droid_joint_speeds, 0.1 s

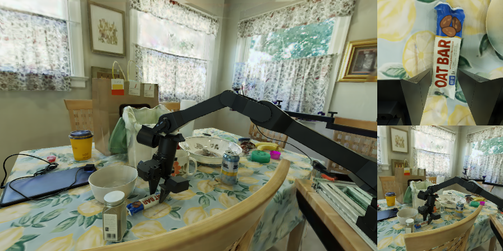R joints -16 157 129 -57 -11 -73, 516 -114 16, 13 15 -98, 84 -54 3, 39. Camera 365 348 356, 14 -97 -21, -99 -16 7

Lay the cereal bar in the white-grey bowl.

[0.01, -0.10, 0.04, -0.15, 0.00, 0.01, 0.59]
